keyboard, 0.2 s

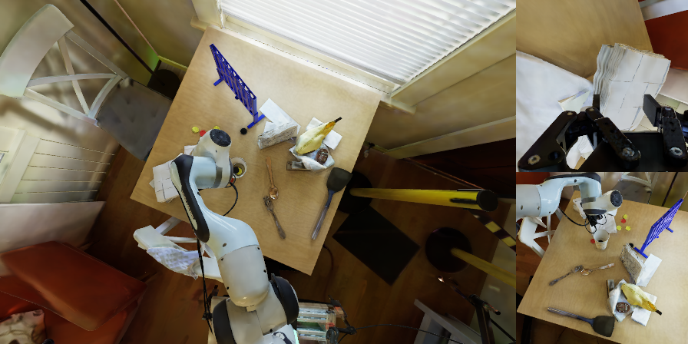R -307 876 36, -56 76 -31, -68 -64 -36, 56. Camera 962, 0 100 6, 100 0 0

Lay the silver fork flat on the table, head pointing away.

-
